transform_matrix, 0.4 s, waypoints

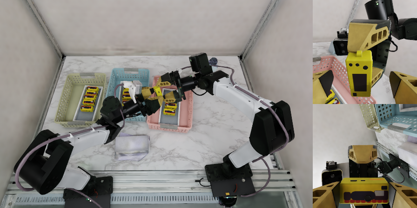R 293 -29 249, -7 96 -26, -38 -26 -89, 60. L 281 -13 251, 40 -91 9, -83 -32 45, 71. Camera -118 41 856, 50 -7 -86, -11 -99 1
right matrix: 0.922 -0.382 -0.066 0.293 -0.041 -0.264 0.964 -0.029 -0.386 -0.886 -0.259 0.249; gripper: 0.060
left matrix: 0.378 -0.835 0.400 0.281 0.252 -0.322 -0.912 -0.013 0.891 0.446 0.088 0.251; gripper: 0.071

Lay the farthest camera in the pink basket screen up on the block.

right matrix: 0.923 -0.377 -0.070 0.292 -0.035 -0.264 0.964 -0.030 -0.382 -0.888 -0.257 0.249; gripper: 0.049
left matrix: 0.385 -0.833 0.398 0.282 0.252 -0.320 -0.913 -0.013 0.888 0.452 0.087 0.252; gripper: 0.030
